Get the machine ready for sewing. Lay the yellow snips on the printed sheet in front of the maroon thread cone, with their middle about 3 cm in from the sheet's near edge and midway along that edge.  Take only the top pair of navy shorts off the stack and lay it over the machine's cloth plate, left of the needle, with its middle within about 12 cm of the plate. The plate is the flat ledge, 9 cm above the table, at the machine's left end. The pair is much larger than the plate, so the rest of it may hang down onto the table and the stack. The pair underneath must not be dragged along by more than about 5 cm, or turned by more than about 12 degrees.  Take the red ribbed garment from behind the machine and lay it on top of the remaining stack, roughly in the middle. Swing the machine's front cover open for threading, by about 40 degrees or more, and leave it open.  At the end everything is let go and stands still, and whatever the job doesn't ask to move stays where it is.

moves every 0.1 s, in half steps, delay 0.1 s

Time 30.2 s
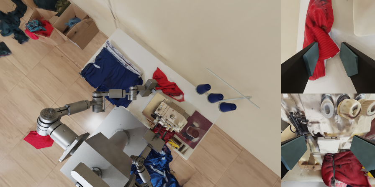C583 R544792217556547568577501436082e519786113 L540821299567574512451555432040e430755275

R507522509 L500506500500500500490
R506516504
R506516504 L500502500500500500489
R507522509 L500504500500500500489
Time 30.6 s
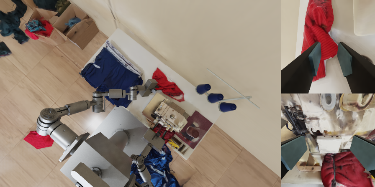C583 R544795219556547569577502436082e520786113 L539822299567574512451555432025e430755275

R509524509 L500504500500500500495
R507520509
R505518506
R507514507 L500504500500500500489
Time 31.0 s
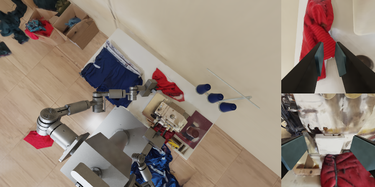C583 R546799221556547569577501437082e522786113 L539822299567574512451555432020e430755275

R507512509 L500504500500500500489
R507510509 L500502500500500500495
R507510507 L500502500
R505508506 L500502500
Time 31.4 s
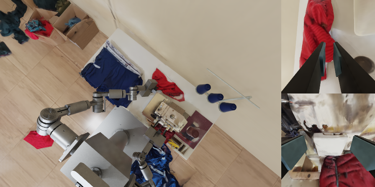C583 R547802222556547569577501437082e523786114 L540822299567573512451555432013e431755275

R505506506 L500502500500500500487
R505506506 L500502500500500500487
R505506506 L500502500500500500489
R505504506 L500502500500500500490
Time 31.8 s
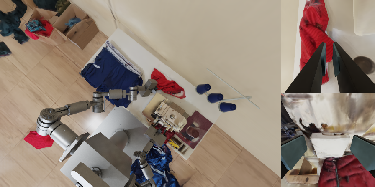C583 R548803224556547569577501437082e524786115 L540823299567573512451556433010e431755275

R506502504 L500502500500500500490
R506502504 L500502502500500500490
R504504504
R502504502
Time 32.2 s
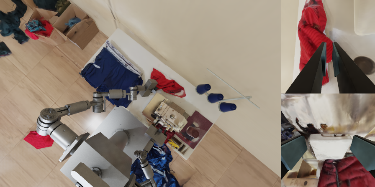C583 R549804225556547569577501437082e525786115 L540823299567573511451556433009e431755275

R502502502
R504502504
R504502504
R504502502
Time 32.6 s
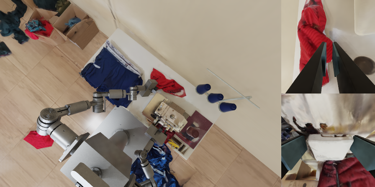C583 R550804226556547569577501437082e525786116 L540823299567573511451556433009e431755275

R502502502
R502502504
R502502504
R504502502
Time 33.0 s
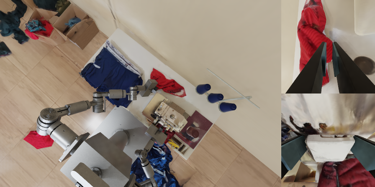C583 R550805226556547569577501437082e526786116 L540823299567573511451556433009e431755275

R504502502
R504504504
R502502502
hold
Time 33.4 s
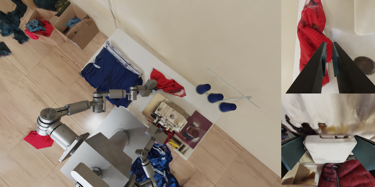C583 R551806227556547569577501437082e526786117 L540823299567573511451556433009e431755275

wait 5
R500500500500500500495
R500500500500500500495
R500500502500500500494
R500500502500500500494
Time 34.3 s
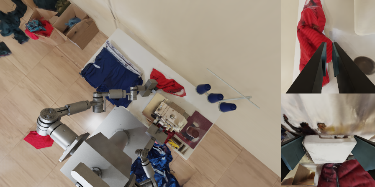C583 R551806227556547568577501436077e526786117 L540823299567573511451556433009e431755275

R500500500500500500494
R500500500500500500494
R500500500500500500495
R500500500500500500495
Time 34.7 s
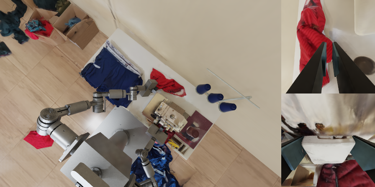C583 R552806226556547568577501436074e526786117 L540823299567573511451556433009e431755275

R500500500500500500507
hold
hold
hold
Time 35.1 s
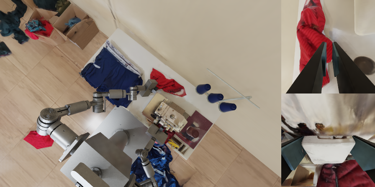C583 R552806226556547568577501436074e526786116 L540823299567573511451556433009e431755275

R495498494504500498500 L500492504
R489496485506500495500 L497484508
R487498485504500494500 L497478512
R489500487 L497476516
R491498489502498498500 L499474516
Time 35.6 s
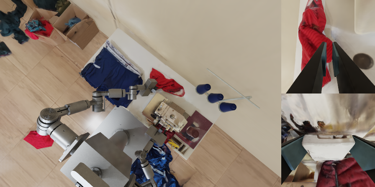C583 R550805224558543570577501436074e526786114 L539820300567574511451555432009e430755276

R495500494 L499484510
R495502494502500498500 L495490514
R495500494 L490492519
R493500491502500498500 L490492525502502500492
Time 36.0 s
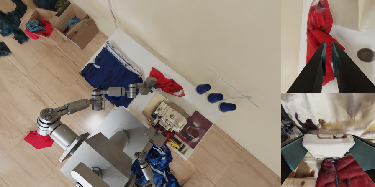C583 R549805223558541571577501436074e525786111 L538817303567574511451555432009e429754279

R493500491504500496500 L490490525
R495502494 L493492517
R496502496 L491496517500502502492
R495502494502500498500 L488498521
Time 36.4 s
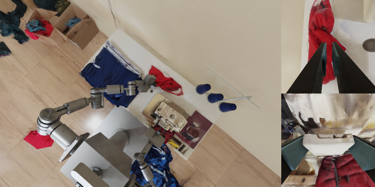C583 R547805221559538571577501436074e525786109 L536816307567574510450555433009e427753282

R493502493 L488496527502502500492
R495502494 L486498527502504500492
R495502494502500498500 L486498525
R495502494 L486498523502502502492
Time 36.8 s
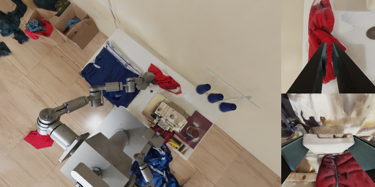C583 R546805220559537572577501436074e525786108 L533816312566575509448555434009e426751285

R495504494502500498500 L484498523
R495504492 L484498525
R493502493502500498500 L484500525502502500492
R495502494 L486500523
